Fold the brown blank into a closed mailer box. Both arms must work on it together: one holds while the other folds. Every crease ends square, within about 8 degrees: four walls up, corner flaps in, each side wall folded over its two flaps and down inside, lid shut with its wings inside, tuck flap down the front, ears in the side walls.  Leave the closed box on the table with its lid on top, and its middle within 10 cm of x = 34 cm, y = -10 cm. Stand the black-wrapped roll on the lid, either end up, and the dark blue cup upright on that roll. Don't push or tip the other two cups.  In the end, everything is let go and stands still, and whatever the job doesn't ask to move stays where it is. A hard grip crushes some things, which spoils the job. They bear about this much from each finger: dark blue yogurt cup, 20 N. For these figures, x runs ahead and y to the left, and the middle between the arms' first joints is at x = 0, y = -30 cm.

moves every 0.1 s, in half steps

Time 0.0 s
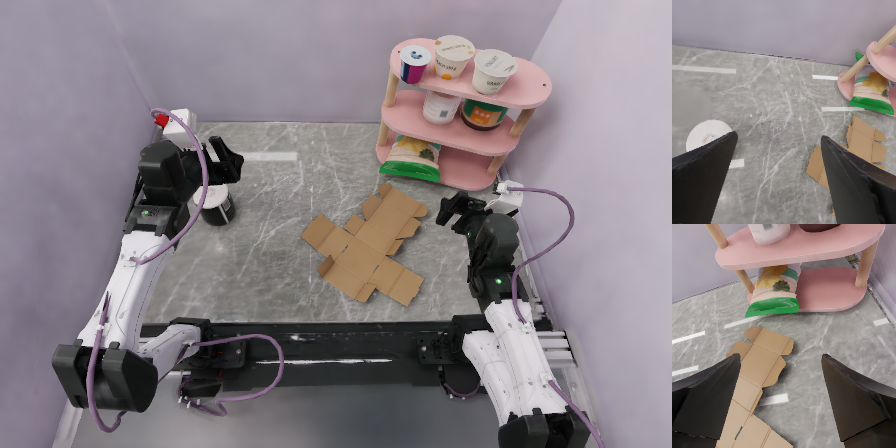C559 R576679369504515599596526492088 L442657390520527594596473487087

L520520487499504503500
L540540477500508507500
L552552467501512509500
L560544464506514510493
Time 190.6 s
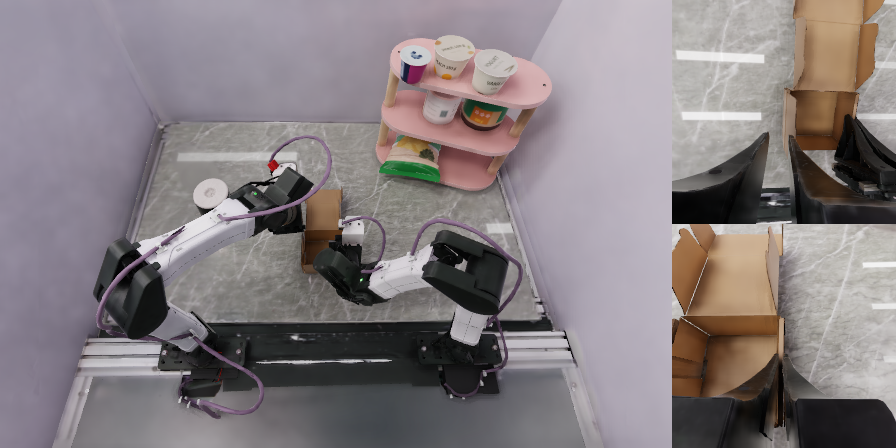C559 R508722365494536593600502505006 L478701371504583555600492505021

L494506487496506498500
L495502492
hold
hold
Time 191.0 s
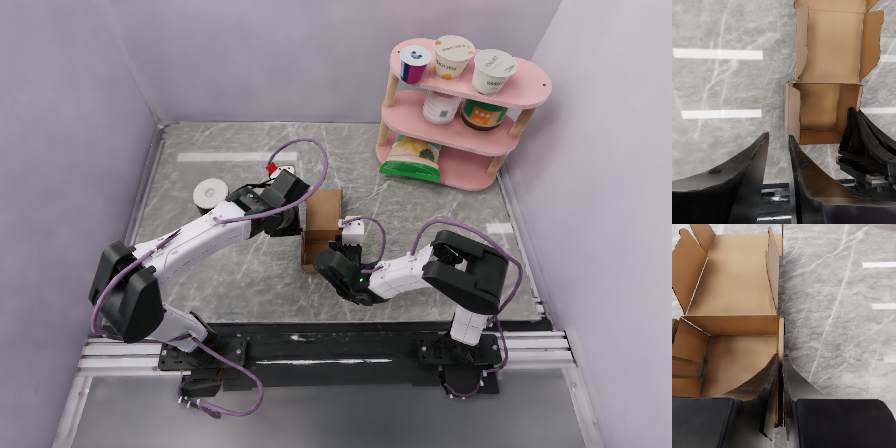C559 R508722365494536593600502505006 L477702369506584554600491503021

hold
hold
L500500504
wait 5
L507522503498500497494
L509546504495500496494
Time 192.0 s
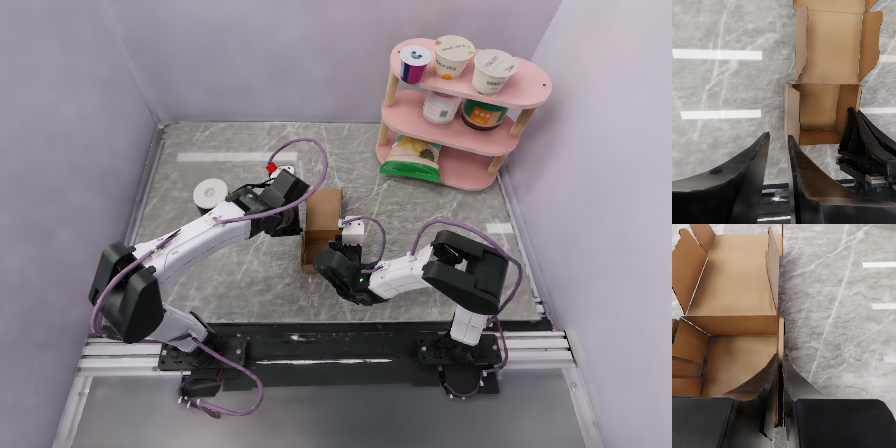C559 R508722365494536593600502505006 L477702369507584554599490502018

L511558502494500494493
L514558500493502493500
L521538503496502493500
L529522505497500492500
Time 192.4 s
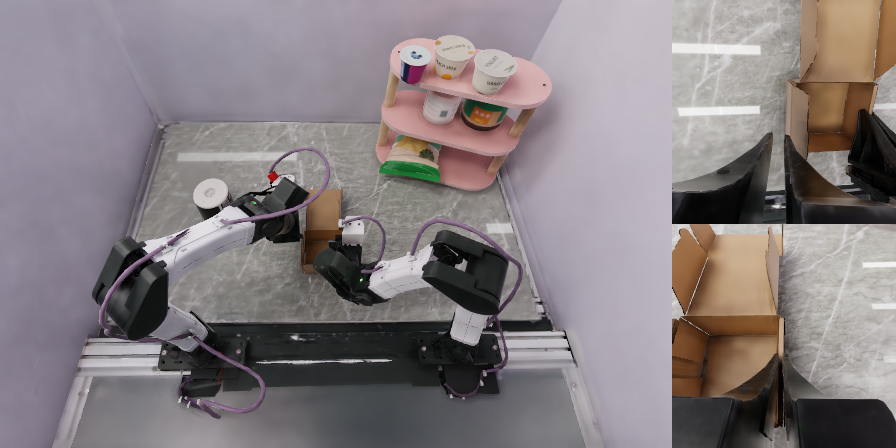C559 R508722365494536593600502505006 L477710369508586551599489502014

L539514506500500493508
L547518503498500494508
L549522502499500491524
L550526501499500491518
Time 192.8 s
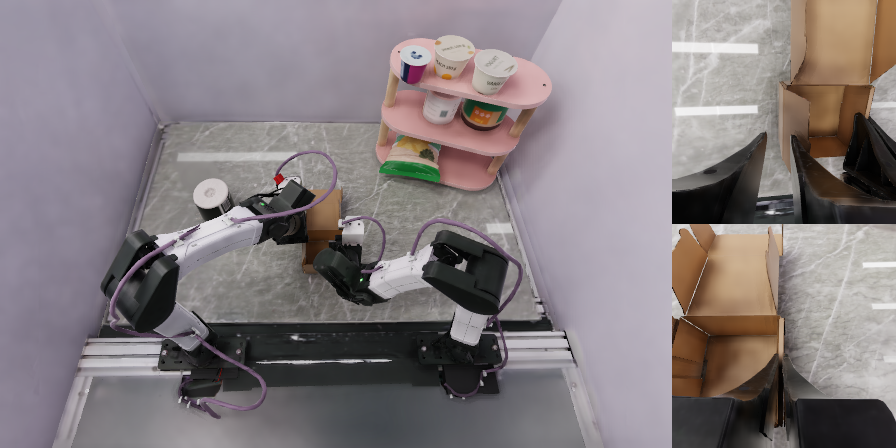C559 R508722365494536593600502505006 L481713369509586550599488502032

L544532505500498493524
L540544503501498497512
L529538501500498500509
L519540497499498503500
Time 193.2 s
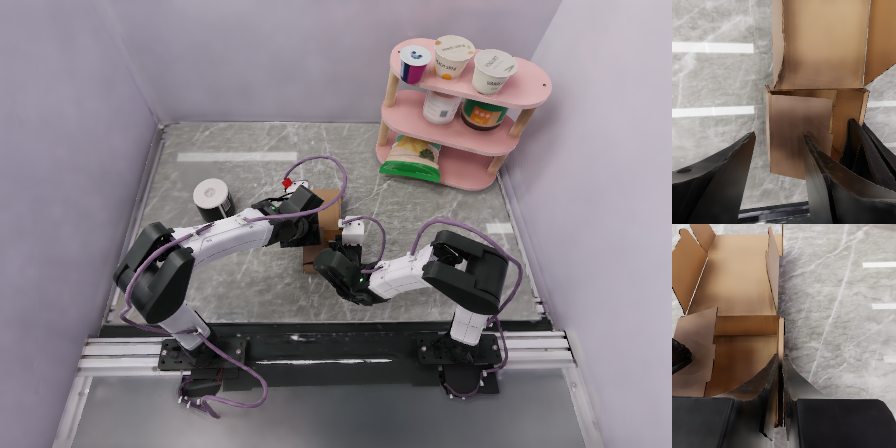C559 R508722365494536593600502505006 L486718370511586550599487502050

L512536500502496506500
L510536501503496508500
L507532500500496507500
L503530498500498507500
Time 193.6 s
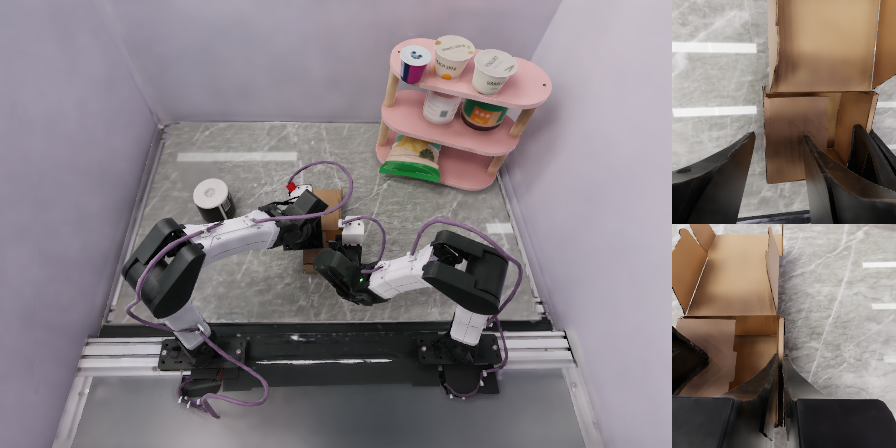C559 R508722365494536593600502505006 L487722370509586550599489502050

L500524500502496506500
L499526498502496506500
L499530498501498509500
L498532497501498509500
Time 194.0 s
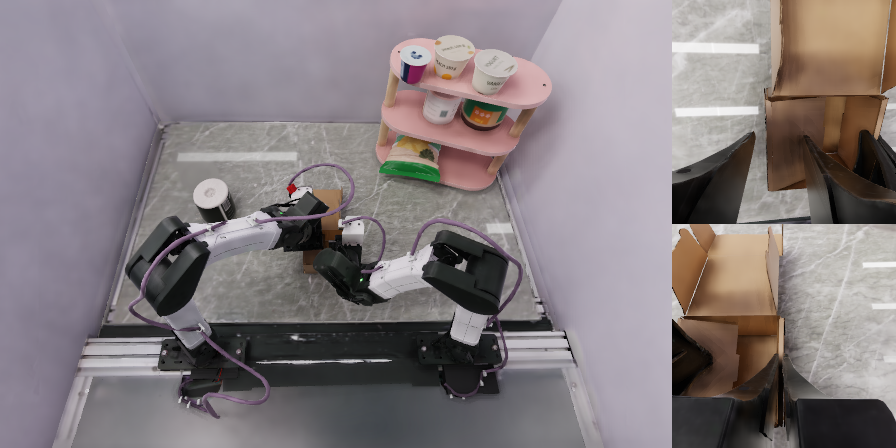C559 R508722365494536593600502505006 L486725370507586550600491502050

L500528496500498507500
L500522496502498506500
L501514497
L502512499
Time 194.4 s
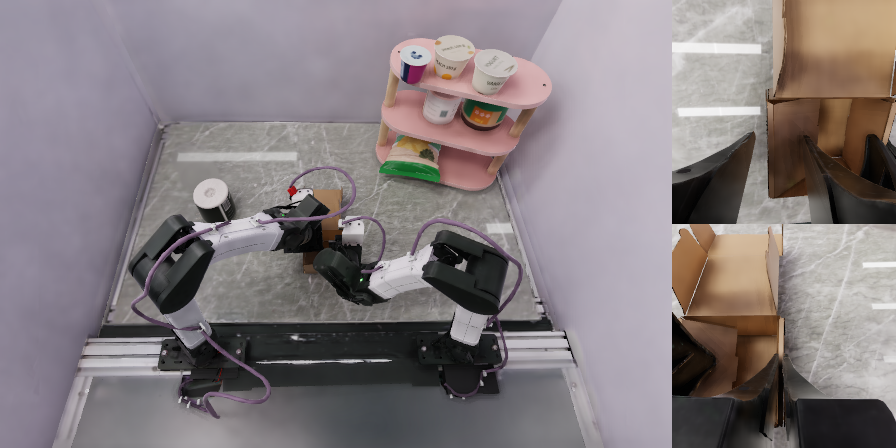C559 R508722365494536593600502505006 L486726370506586551600492502050

L501510497
L501512497
L500510496
L500508496
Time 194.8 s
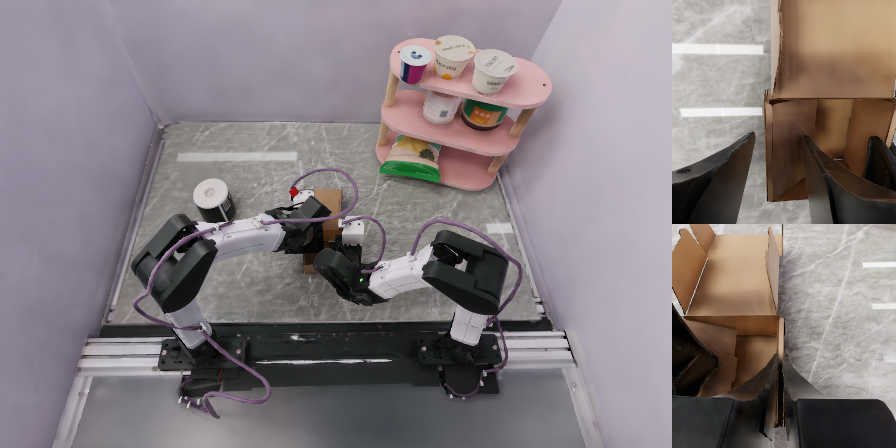C559 R508722365494536593600502505006 L486728370504586551600494502050

L499502498
hold
hold
hold
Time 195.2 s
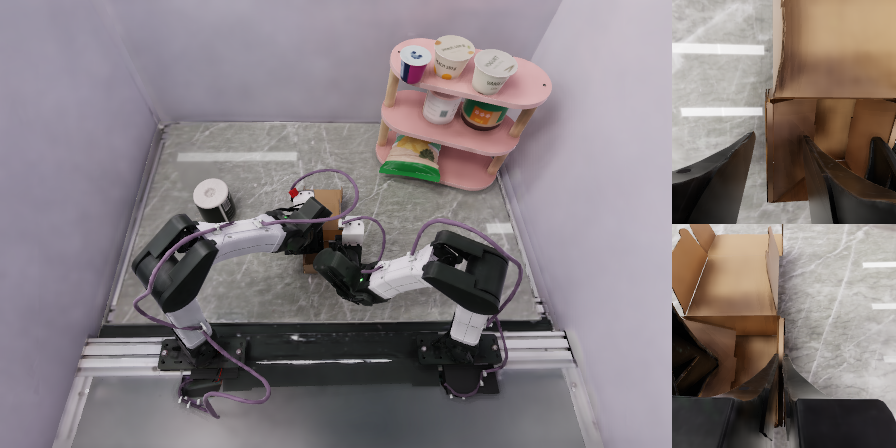C559 R508722365494536593600502505006 L486728370504586551600494503050

L503508498499500503487
L506514498499502506487
L503520498498502508478
L498518501499502510487
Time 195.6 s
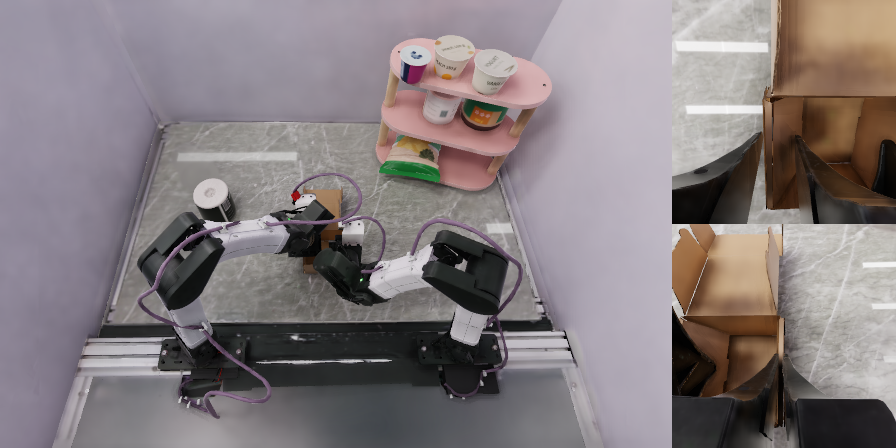C559 R508722365494536593600502505006 L486731369501587550600497502030

L492510505501500513478
L485504507502500515486
R500502500500500500514 L490498506503500512490
R500500500500500500510 L494494506503502508500
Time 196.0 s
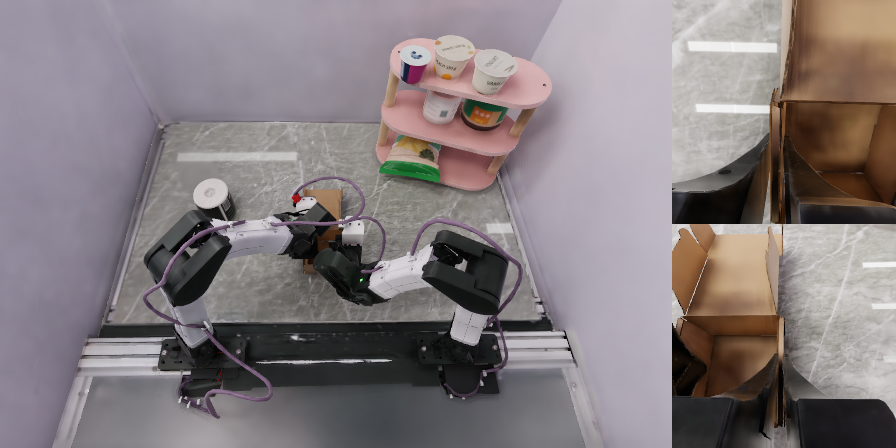C559 R509724364495537593600501505012 L484733369496587550600503504013

R500500500500500500509 L499490506
R488482508504502507500 L500490504
R488484508504502507500 L500490504
R488484508504502507500 L500490504
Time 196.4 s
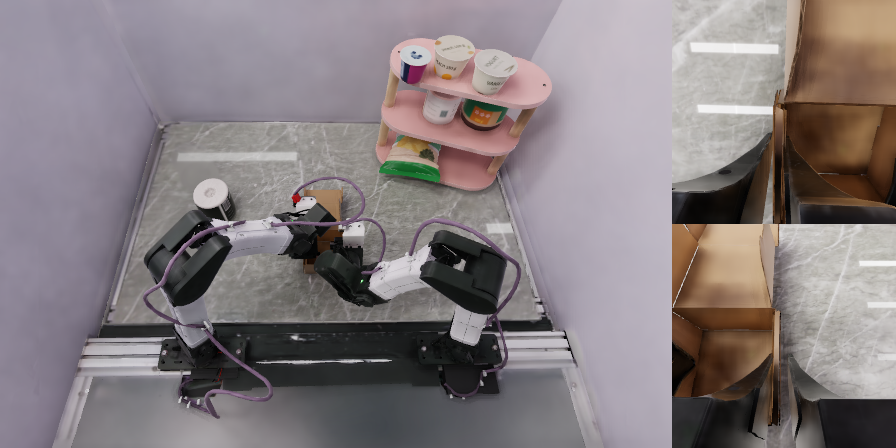C559 R510725364495538593600500505016 L484733369495586550600504504013

R488484508504502507510 L502490503
R488484508504500507510 L502490503
R487484506503500508508 L502492503
R484480508504500510500 L501496502
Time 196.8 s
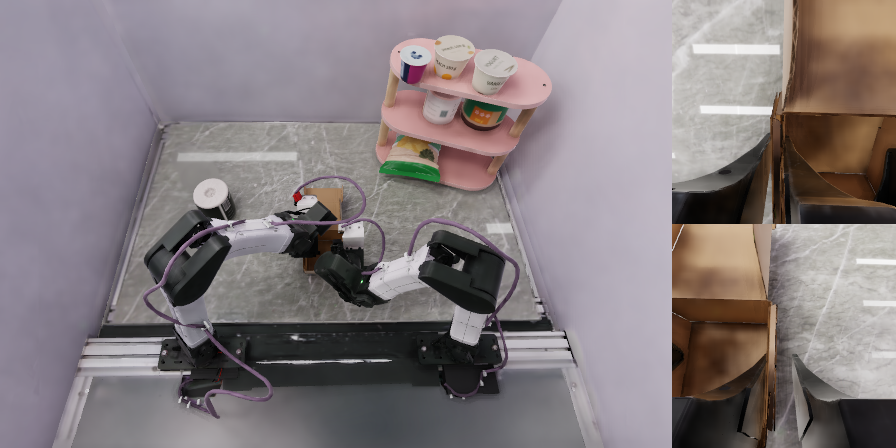C559 R511727363496540591600496506026 L484732369495586551600505503013

R481470512509502513500
R481466515510504515500
R481464515511504517500 L500498500500500500487
R484462515509504518500 L500498500500500500487
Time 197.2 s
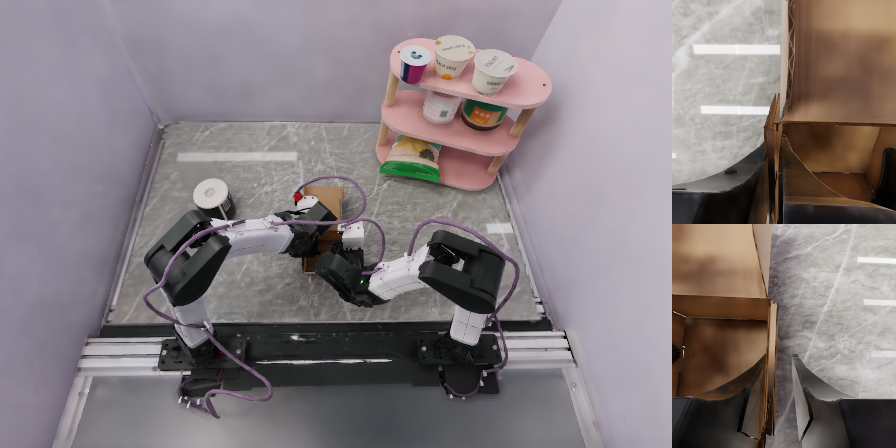C559 R511727363495541591600496507026 L484732369495586550600505502006

R491446515511502531500 L498498501500500500493
R498432515509502544500 L498500501500498500494
R498434515508502542500 L498498501500498500494
R494446516507502533500 L498498501500498500495
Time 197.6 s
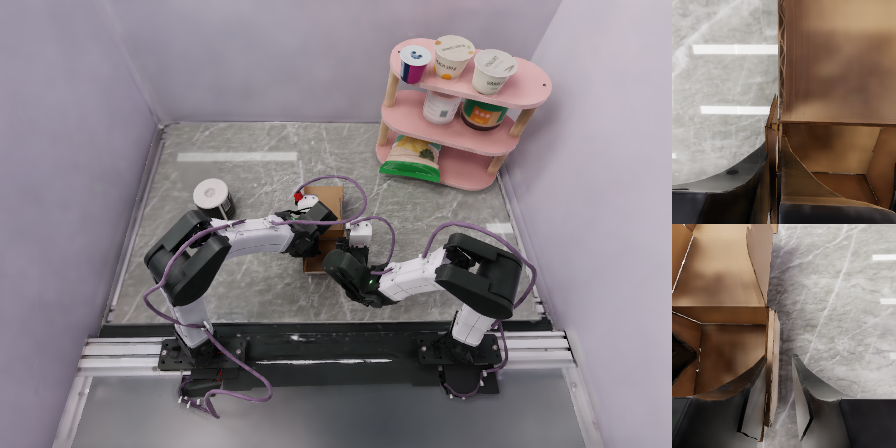C559 R511722363490539592599507508026 L484732369495586550600505502006

R491464515507504522500 L496502500
R490480511505502516500
R511464524491502515511
R529446538478500514511
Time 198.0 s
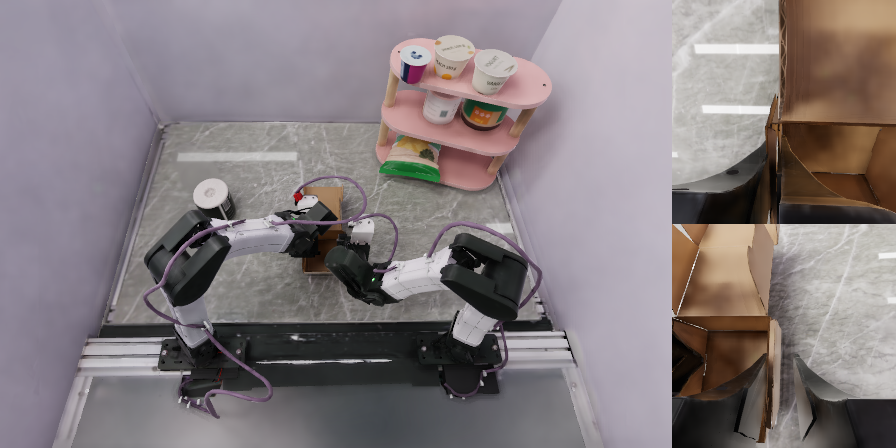C559 R512720364489540591599511508032 L484732369495586550600505502006

R537438543471500511508
R519432548465498508506 L496502498
R504444547458494501505 L488510489496502505495
R494460549447490496510 L488510489496502505495
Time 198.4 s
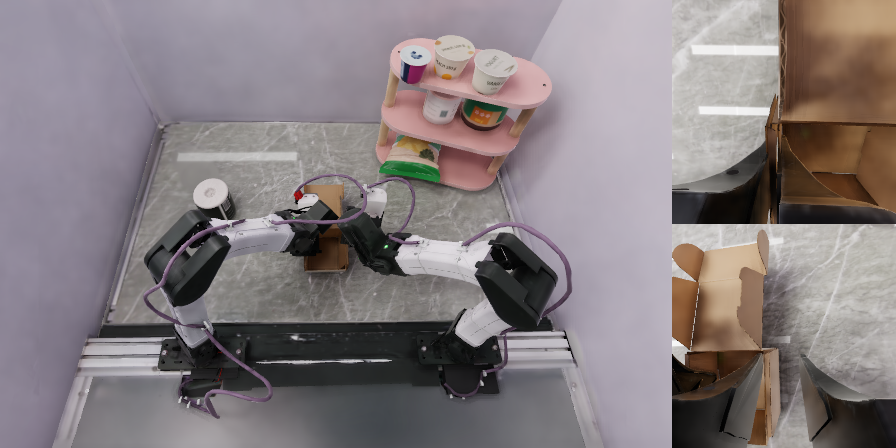C559 R515709374487552584598518504042 L485731370495586551600504503006

R489470545439486494506 L494506494
R484492546435484487510 L495506496
R483506544433484484506 L499504498
R479522542439486475508
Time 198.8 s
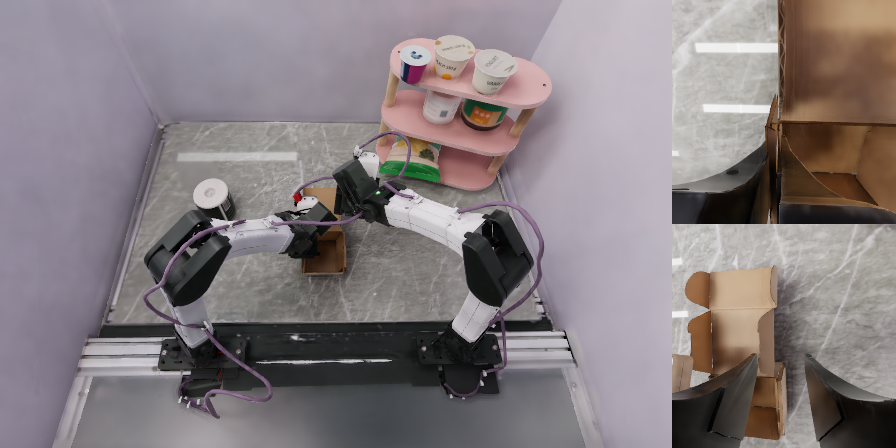C559 R511704387487573568599516502052 L484733369494587550600506502006

R480530532448488471500 L505496504
R487530518460490471500 L505496504
R502520499473494480500 L505496504
R510504489485496488500 L507496503
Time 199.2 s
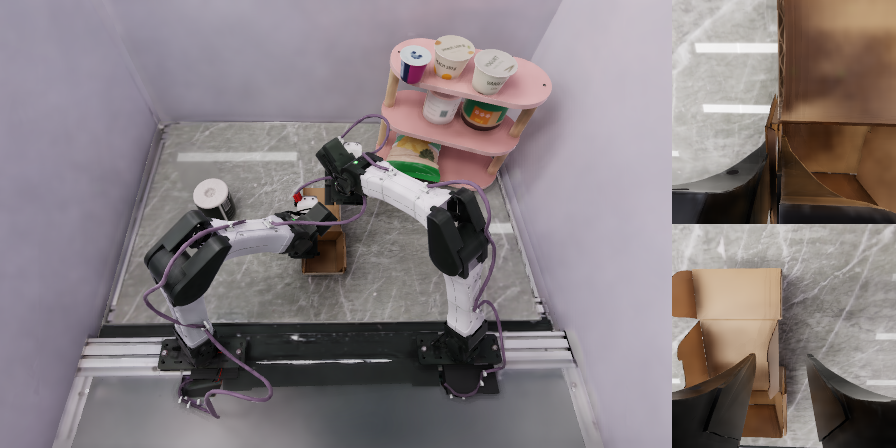C559 R508710391494585552600505503055 L484733369494587550600506502006

R510506489492498495500 L505496504
R502510499 L504496502
R499518503 L504496502
R499518503
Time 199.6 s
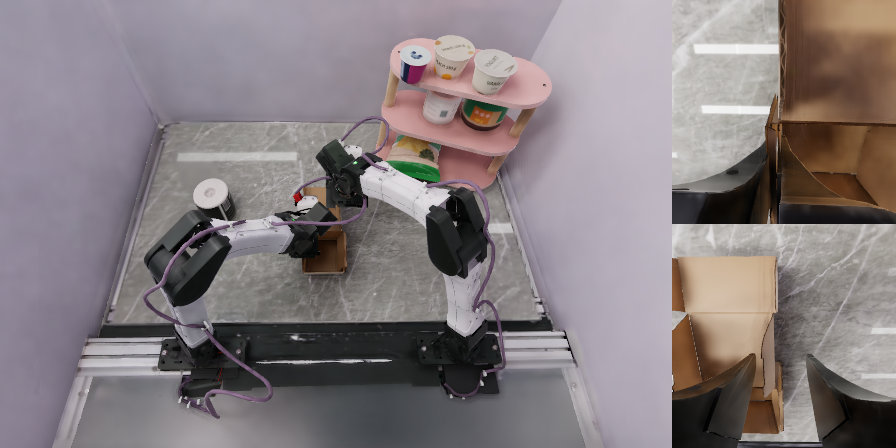C559 R509711390496587550600503503055 L484733369495586550600505502006

R498520504
R495518508
R494520509
R495524508
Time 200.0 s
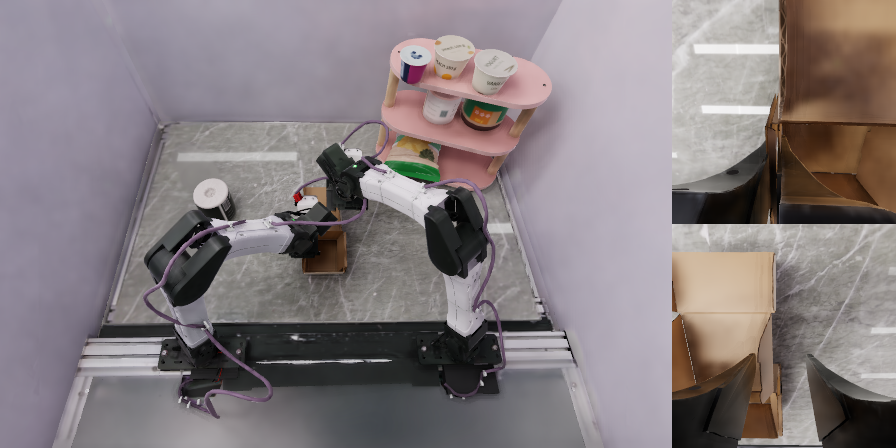C559 R510714390496587550600503503055 L484733369495586550600505502006

R495524508
R495522508
R495516508
R494510509
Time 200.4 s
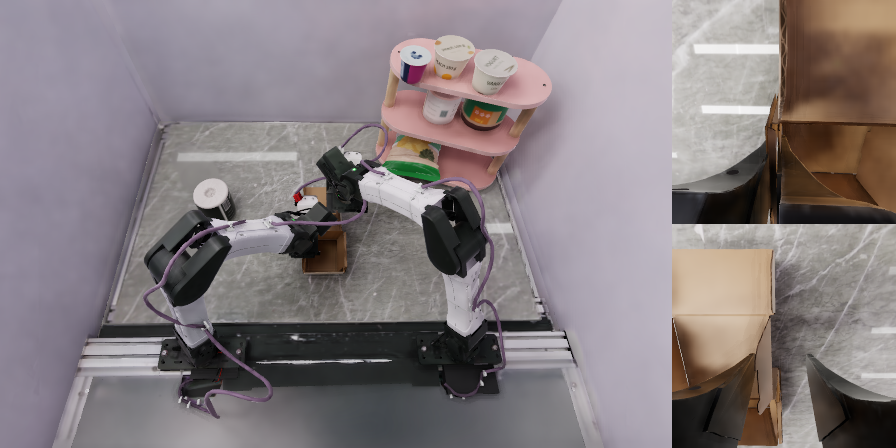C559 R510716390496587550600503503055 L484733369495586550600505502006

R495506508
R495504508
R497504507
R497504507
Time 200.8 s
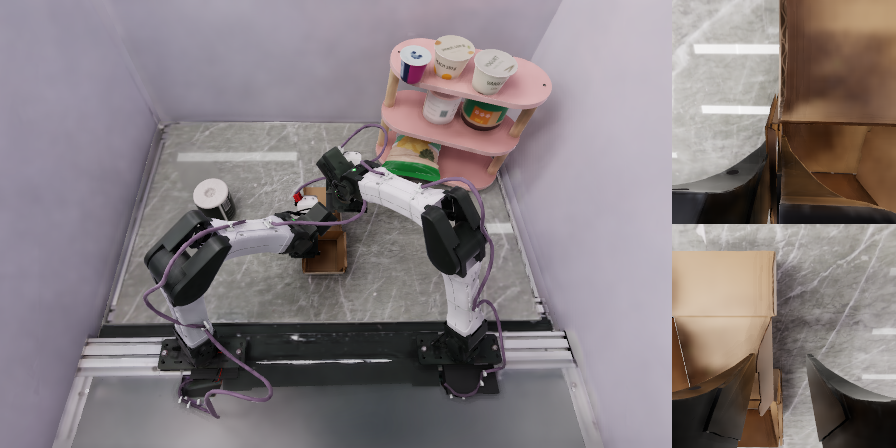C559 R509716390495586550600503504055 L484733369495586550600505502006

R496504505
R498504504
hold
hold
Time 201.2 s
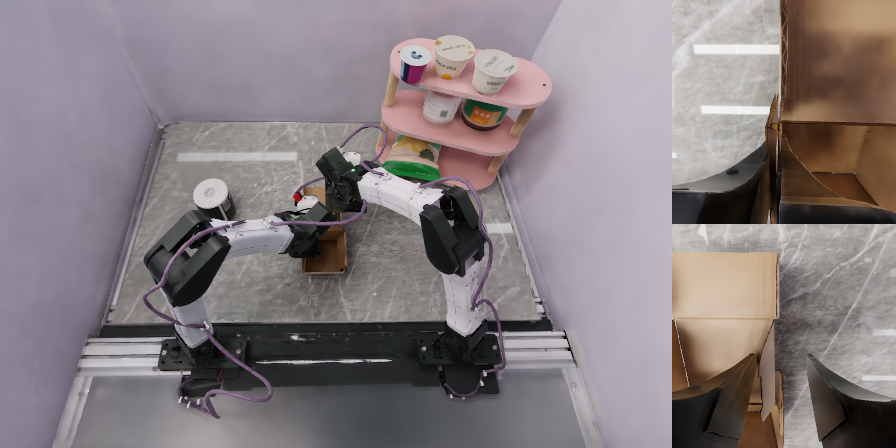C559 R509717390495586550600504504055 L484732369495586550600505502006

hold
hold
R503498501500500500485
R503498501500500500484
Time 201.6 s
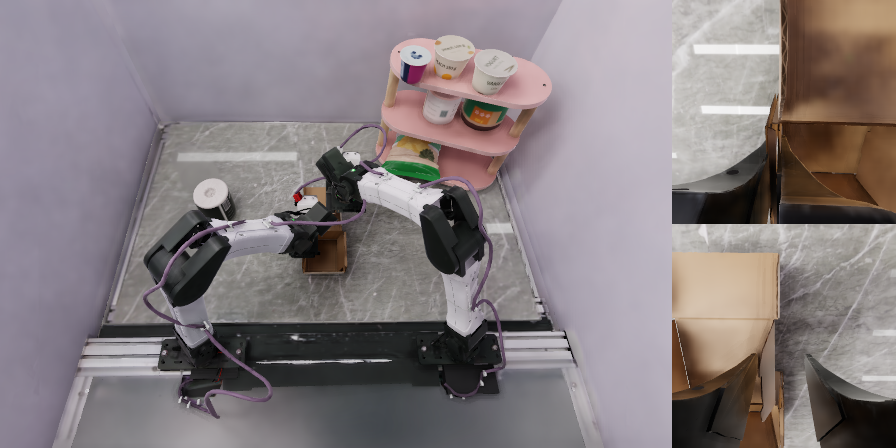C559 R509717390495586550600504504047 L484732369495586550600505502006

R503498501500500500488
hold
hold
hold
hold
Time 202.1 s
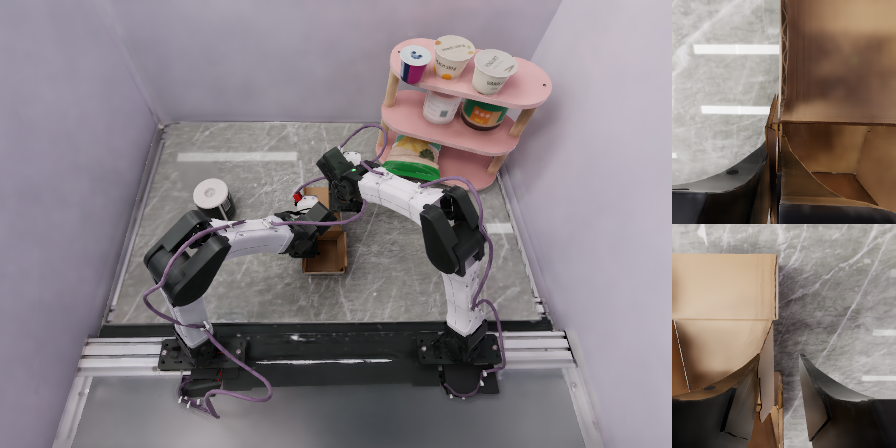C559 R509717391495586550600504504040 L484732369495586550600505502006

R499498498500500500485
R499498498500500500485
R499498498500500500489
hold
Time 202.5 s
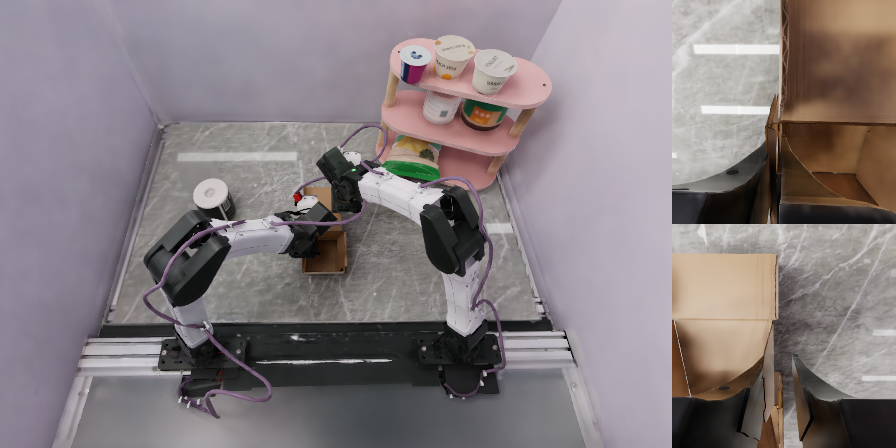C559 R509717391495586550600504504026 L484732369495586551600505502006

hold
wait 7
R500498500500500500517
R501500502500500500517
R500498500500500500513
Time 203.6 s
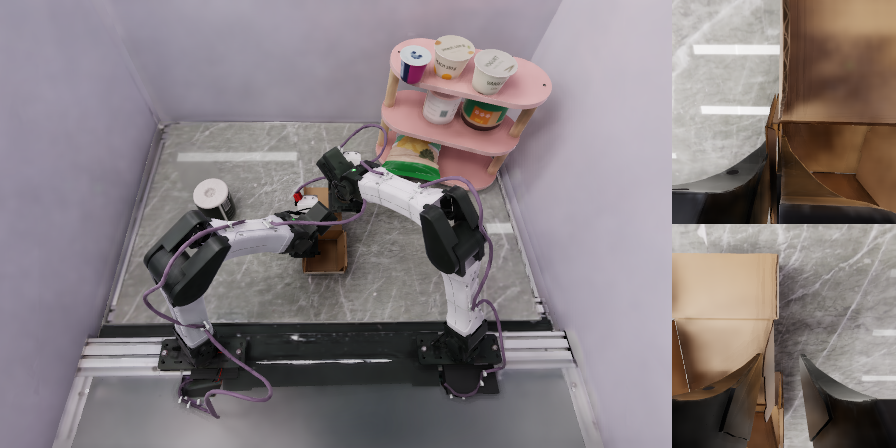C559 R509717391495586550600504504042 L484732369495586551600505502006

R500498500
hold
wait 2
R501492502502500499514
R500484500502500499514
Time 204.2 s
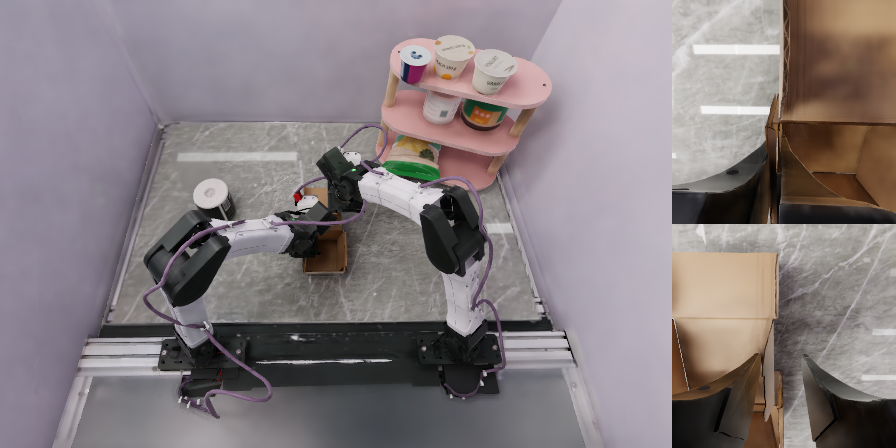C559 R509717390495587550600503504051 L484732369495586551600505502006

R500456500502500499510
R499426503
R511412495508502512494
R526412481514502522494
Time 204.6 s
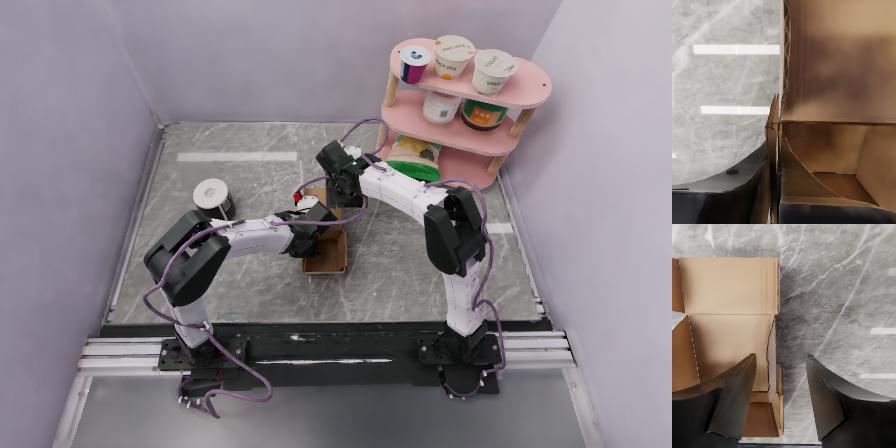C559 R510711390494587550600504504053 L484732369495586551600505502006

R550428456517502534486
R560442450522502543490
R538456474520502539493
R504468500518500529500 L498508501489500502495
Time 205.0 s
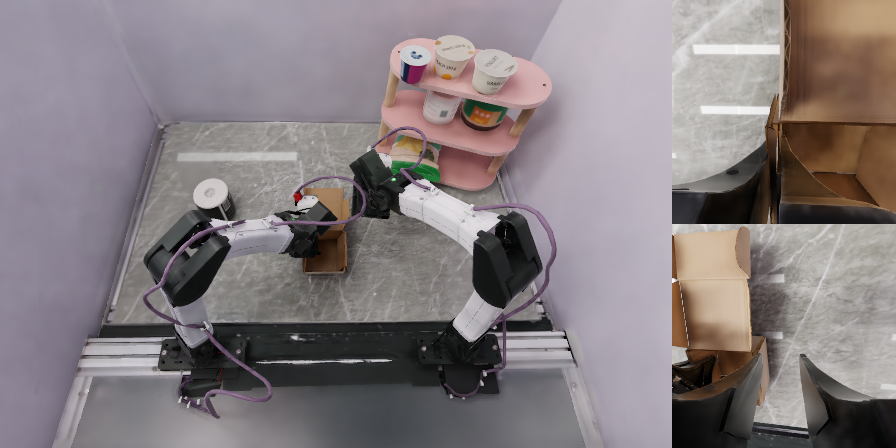C559 R521703380484582555598517503041 L484732369495586550600505502006

R477480520513498520500 L499514503479500501495
R476498518508498512500 L499516503477500501495
R485504510504498507500 L494528499475500502495
R488506508 L487538487478502507514
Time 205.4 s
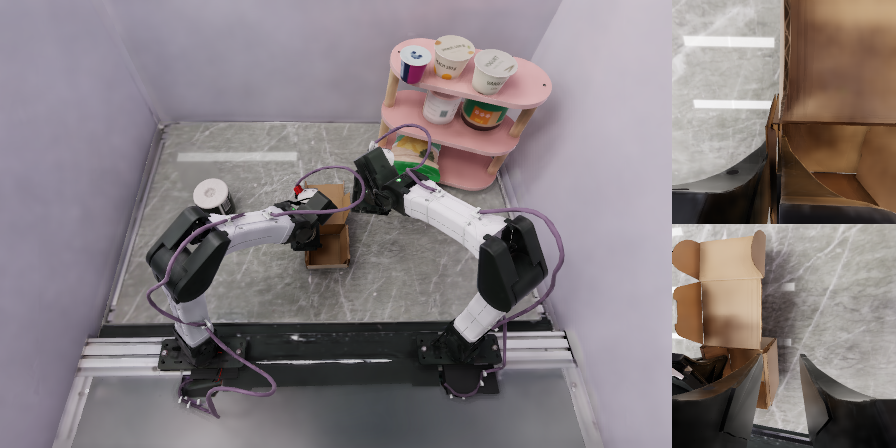C559 R520701382480579558597522504041 L486730371497589545600501503006

R492506505 L486536483482504509505
R492506505 L491530487488504508500
R493504504 L492526491490502506495
R497504502 L493526493492502505500
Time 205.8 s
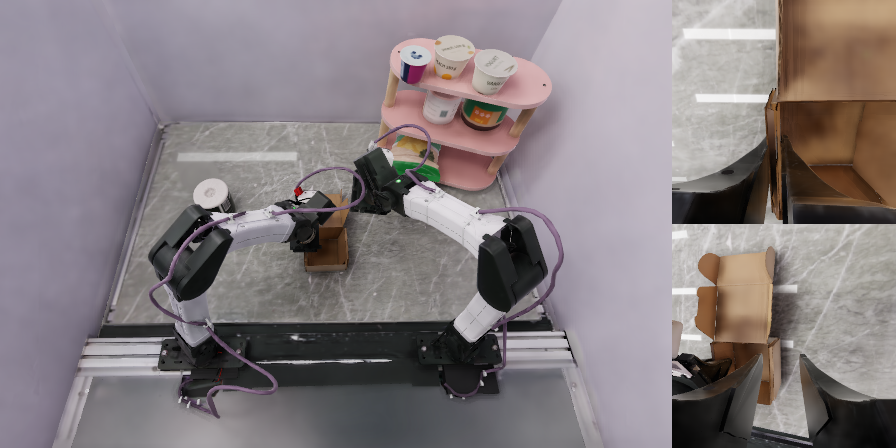C559 R519701383478578559597524505041 L485732370497591542600503502010

R498504501 L493524493493502507500
R501504497 L492516495496500505500
L496506498499500503517
L498500501500500500517
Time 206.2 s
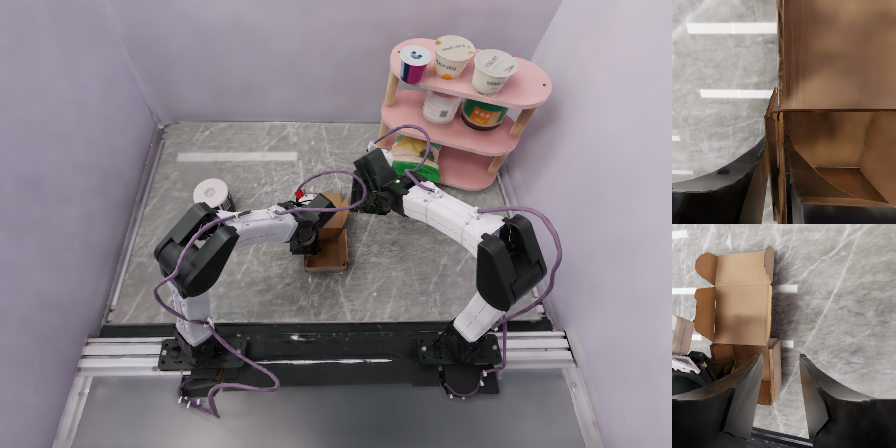C559 R519702383478578559597524505041 L485735369495592539600505501020

L498500501500500500513
hold
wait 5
L500476500
L500454500
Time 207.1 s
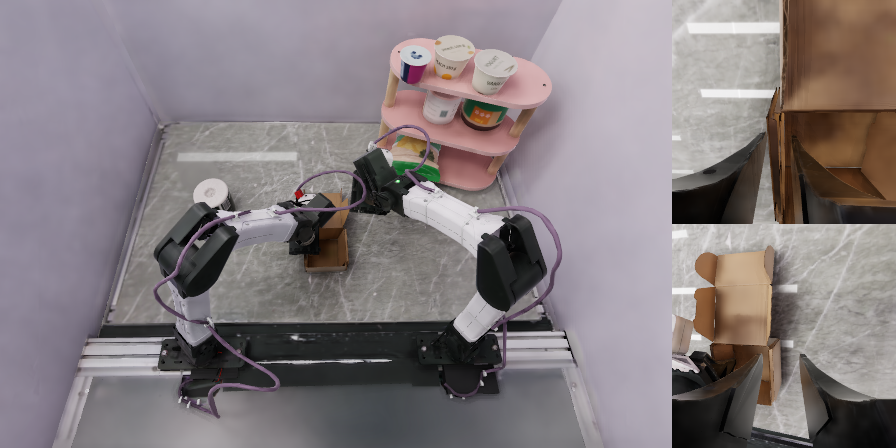C559 R519702383478578559597524505041 L484734369494592539600506501027

L500432500
L501414502
L500404500
L497402499
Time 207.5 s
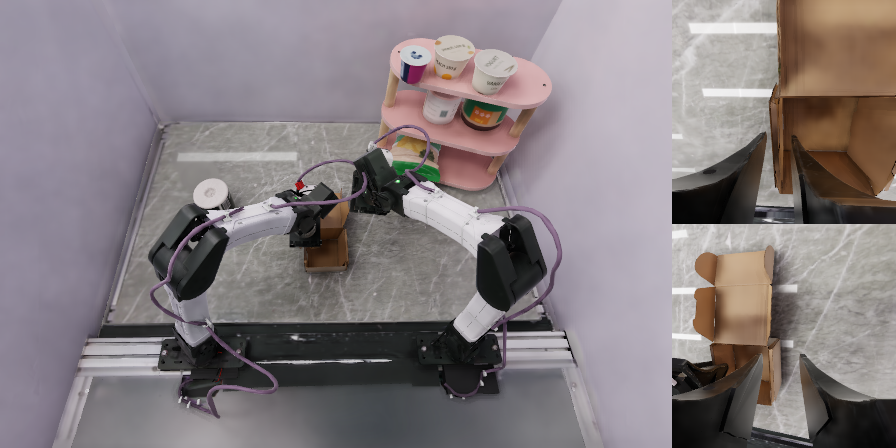C559 R519702383478578559597524505041 L485725370495592539600505501027

R496506486502500499500 L489408516510498496500
R493510474504502495500 L481414533515498493500
R491510470506502494500 L476424541519498493500
R488502467515504493500 L478422555521500492500
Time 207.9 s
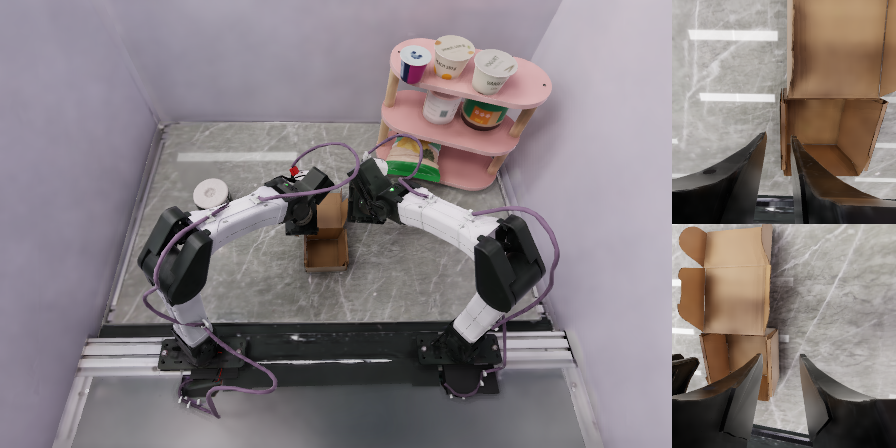C559 R517707377480580556598520506041 L483715375496590543600503503027

R488494467520506494500 L484418565523502492500
R491490470523508495500 L489422561523502492500
R487492473523510495495 L498440570510502496505
R487494480523510495495 L504460573496502500505
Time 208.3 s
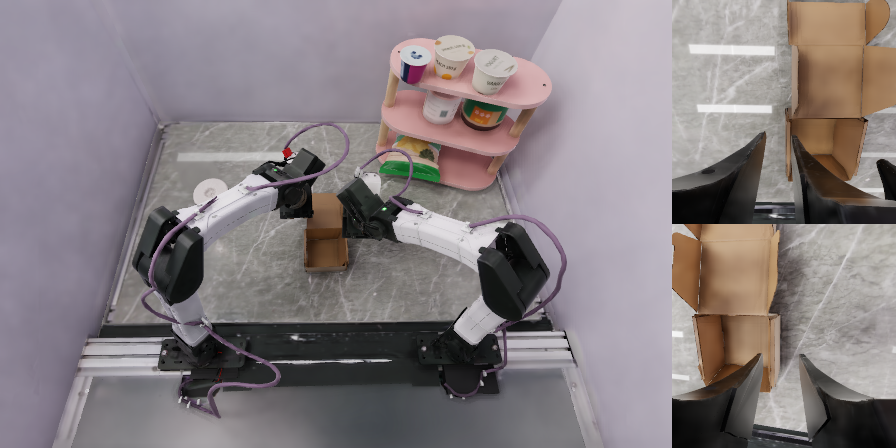C559 R514709369483578560599515508039 L481705385499587549600499504029

R488498481522512493500 L512474578488504503500
R495492492518510495500 L505502549484504505500
R493492504516510495500 L498516523479506508500
R494494513513510494500 L498510511481506507500
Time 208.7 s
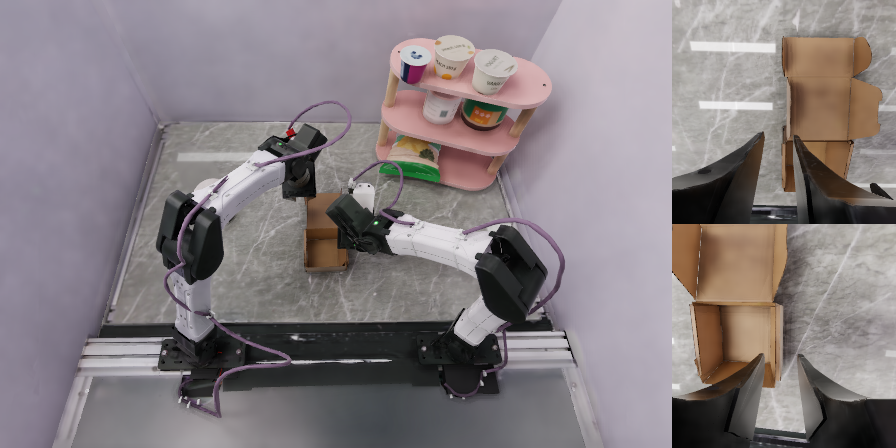C559 R512711365487576564599511508037 L482704395497590544600501503031

R493500512512510492500 L505498523484504505500
R489506509509508492500 L503500524488502503500
R489502512507506493500 L498504515486502504500
R490496514508506495500 L498506508488502503500
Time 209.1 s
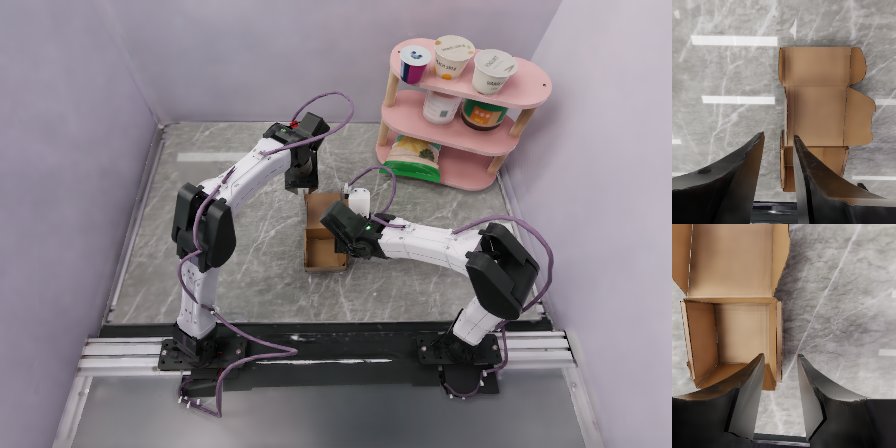C559 R511714363490576564600507507037 L483704400496592540600503503031

R489490516508506495500 L498502508489502502500
R488490515508506495500 L501502509490502504500
R488490515508506495500 L502502511490502504500
R493490514508506495500 L501504509492502503500
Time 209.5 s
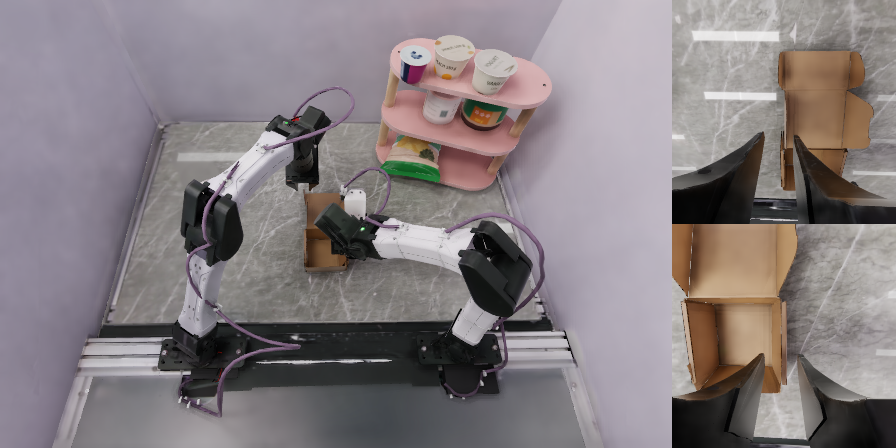C559 R510715363492576565600505507037 L484704403496593537600504502031

R495488515507506496500 L498504501494502502500
R498486515508504497500 L497504495
R498484515506504498500 L500500496
R498484515506504498500
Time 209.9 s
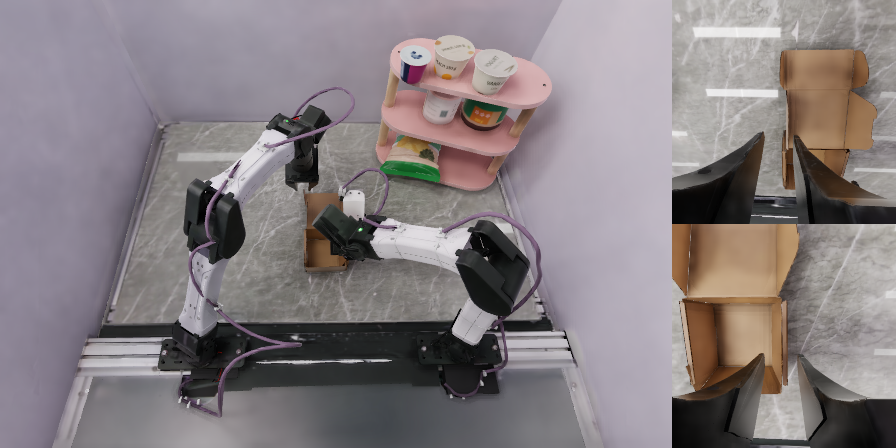C559 R509716363493576565600504506037 L483705403495594535600505502031

R498484515506504498500
R500486514506504498500
R501492509
R503498505
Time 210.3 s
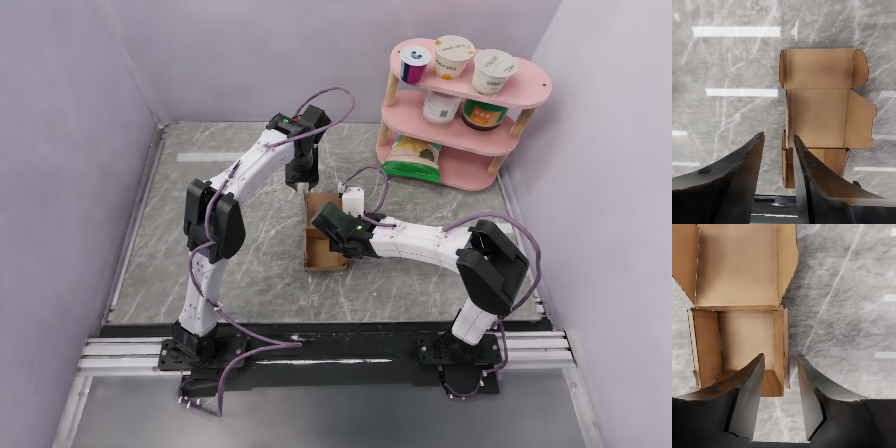C559 R509714365494574567600503505037 L483704402495594535600505501031

hold
hold
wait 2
R498520511501498502500
R496542519500496500500
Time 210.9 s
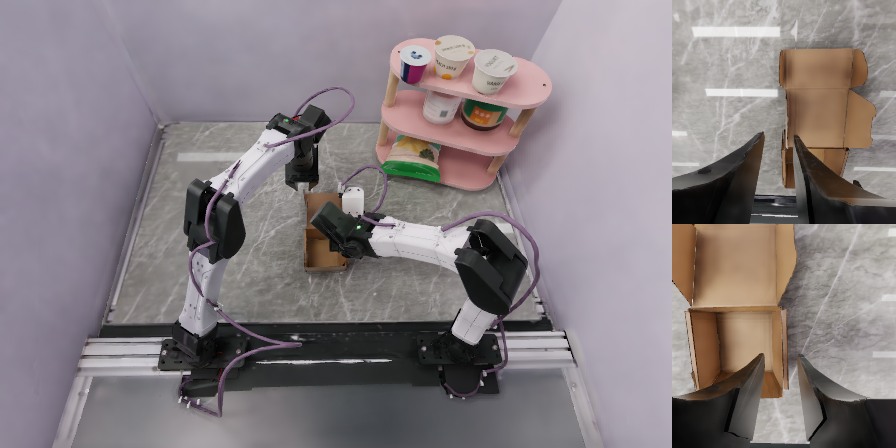C559 R509714365495574568600503505037 L483704402495594535600504501031

R495560522
R497576518498494501500
R504576510498494501500
R500570504499494503500
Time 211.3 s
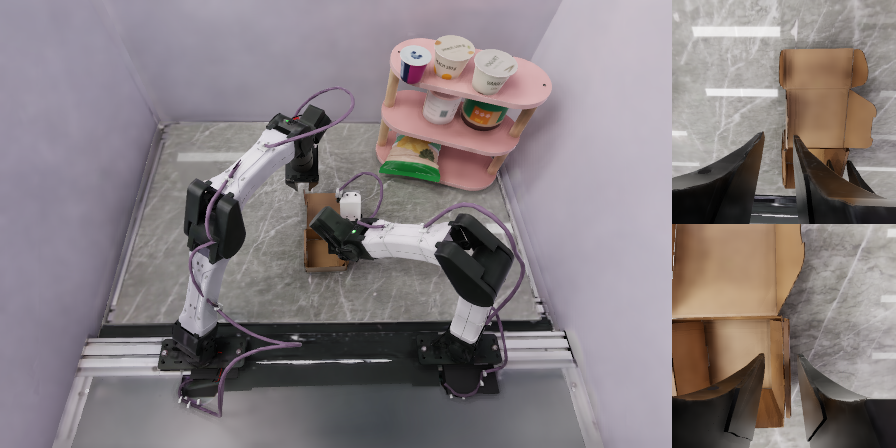C559 R509723368496574568600501505037 L483704402495594534600505501031

R495548503500494504500
R494530502499494506500
R496522500498494504481
R501522497498494504481
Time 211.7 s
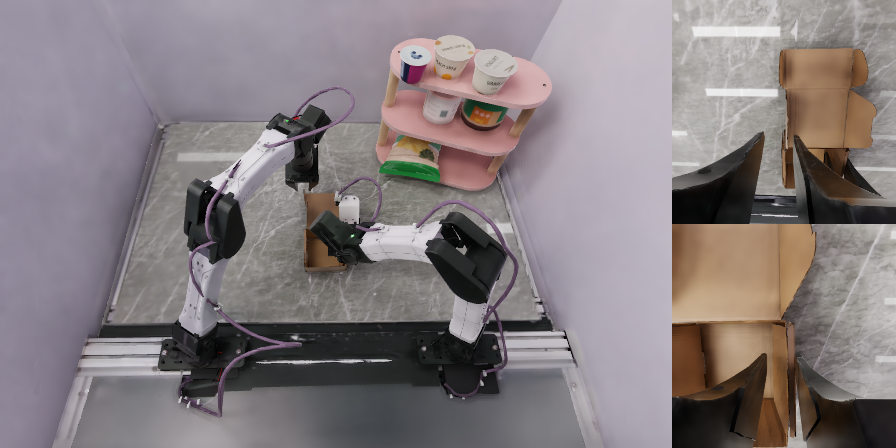C559 R507727369494572569600503505026 L483704402495594534600505501031

R504528495496494500468
R507530493496494500481
R507526493496494500489
R507526493494496499495
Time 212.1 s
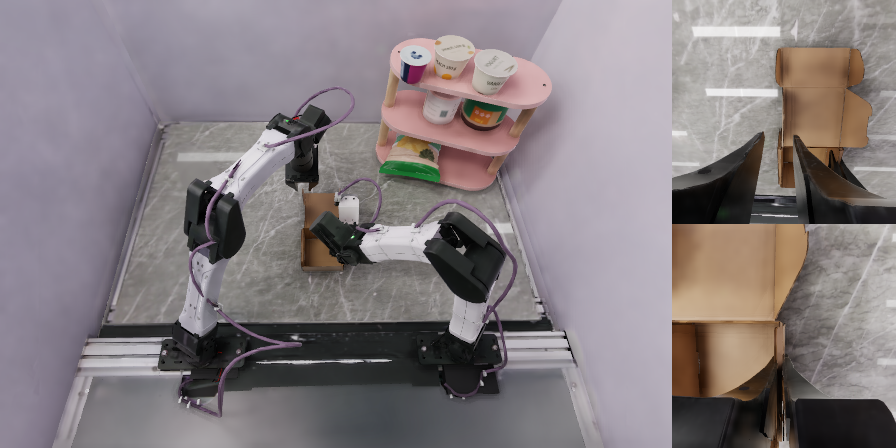C559 R507728369494572569600503506006 L483704402495594534600505501031

R509526492494496499495
R511526491493496500495
R511526491493496500495
R510526489492496498495
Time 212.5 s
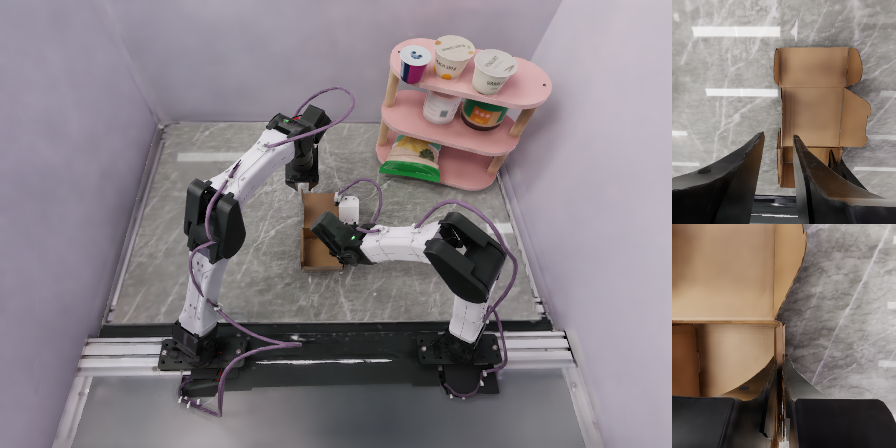C559 R507728369493571570600504506006 L483704402495594534600505501031

R510524489492496498514
R510524489491498496512
R510524489491498496511
R505508492
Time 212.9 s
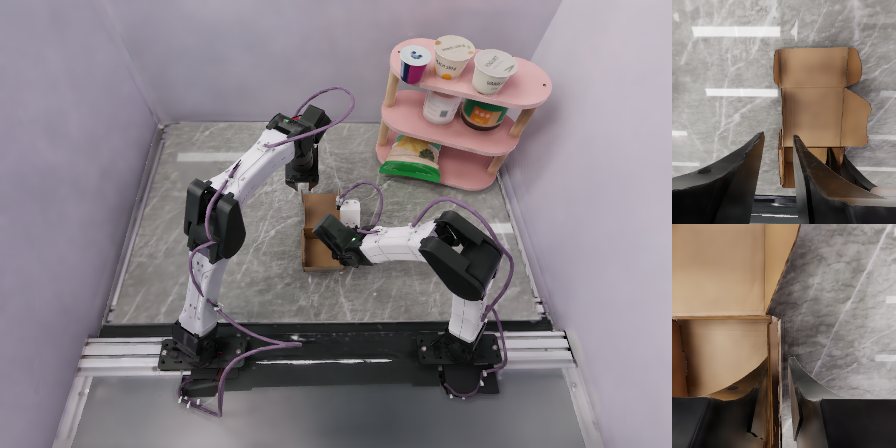C559 R509732368494574567600503507017 L483704402495594534600505501031

R497492499
R498486501
R498486501503498501509
R498486501503500501509
